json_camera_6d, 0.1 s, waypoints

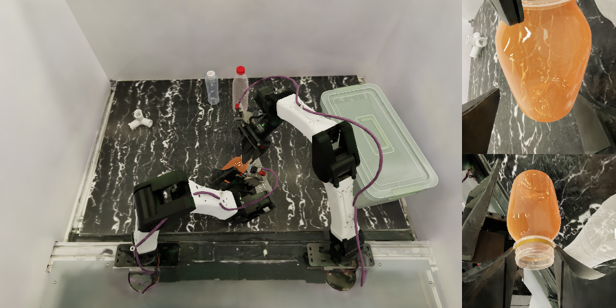R 53 15 942, -65 64 41, 51 -3 86, 39. L -24 77 973, -20 -68 70, 66 44 61, 78. Camera 944, -2 -50 -86
{"right": {"position": [0.053, 0.015, 0.942], "rotation": [-0.556, -0.772, 0.310, 0.514, -0.026, 0.857], "gripper": 0.039}, "left": {"position": [-0.024, 0.077, 0.973], "rotation": [0.727, -0.583, -0.362, 0.657, 0.440, 0.612], "gripper": 0.078}}

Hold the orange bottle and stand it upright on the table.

{"right": {"position": [0.053, 0.016, 0.943], "rotation": [-0.557, -0.773, 0.302, 0.509, -0.031, 0.860], "gripper": 0.000}, "left": {"position": [-0.004, 0.063, 0.974], "rotation": [0.688, -0.580, -0.435, 0.713, 0.433, 0.551], "gripper": 0.077}}
